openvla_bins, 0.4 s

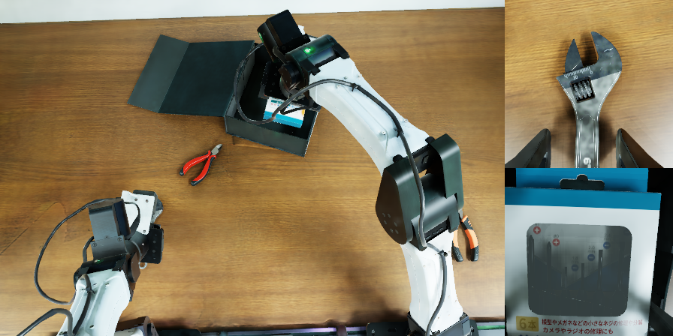R 74 -153 914, -2 -1 100, 97 25 2, 77. L -215 127 925, 5 -14 99, 100 9 -3, 41. Camera 924, 0 -36 -93

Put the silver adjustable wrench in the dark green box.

110 128 162 122 131 134 87 127 128 128 128 128 128 103
